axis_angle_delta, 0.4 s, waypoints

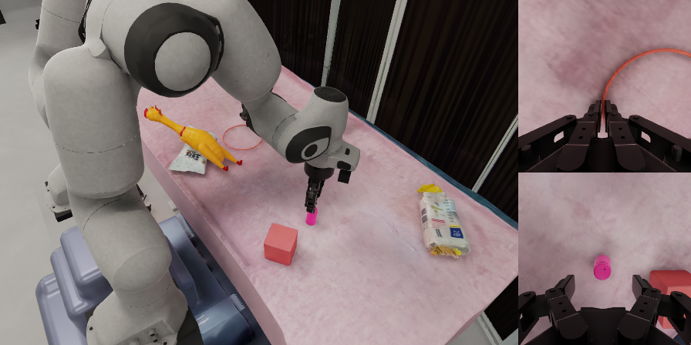R 473 -228 100, 0 0 -100, -80 -60 0, 68. L 557 247 25, 2 0 -100, -78 -63 -1, 5. Camera -1 -704 843, 38 60 -70, 84 -54 0

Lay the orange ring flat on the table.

right position: 0.0 0.0 0.0; rotation: 0.07 0.14 0.99 0.8; gripper: 6.9
left position: 1.6 -1.0 2.5; rotation: -0.02 0.94 0.34 1.5; gripper: 0.0
